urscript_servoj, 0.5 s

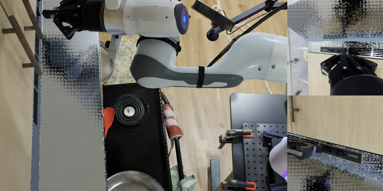R joints -7 11 -4 -80 -2 167 0, 799 -154 937, 94 -19 -28, 19 98 0, 0. Camera 544 424 1781, 1 -40 -92, -100 -3 0
servoj([-0.1198, 0.1981, -0.0729, -1.3891, -0.0389, 2.9074, 0.0076])
rq_move(254)

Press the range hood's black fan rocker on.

servoj([-0.1204, 0.2160, -0.0720, -1.3647, -0.0370, 2.8985, 0.0052])
rq_move(255)
